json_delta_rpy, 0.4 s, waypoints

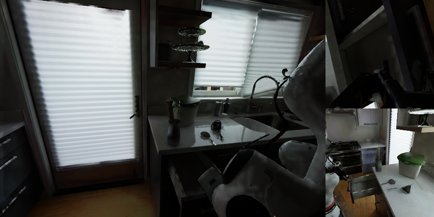R 238 190 9, 43 -62 -66, -45 49 -75, 41. Camera 57 620 475, 76 -58 -29, -60 -80 3

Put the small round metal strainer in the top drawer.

{"arm": {"position": {"x": 68.7, "y": -48.3, "z": 57.7}, "rotation": {"roll": 2.5, "pitch": 7.7, "yaw": -27.5}, "grip": 0.92}}
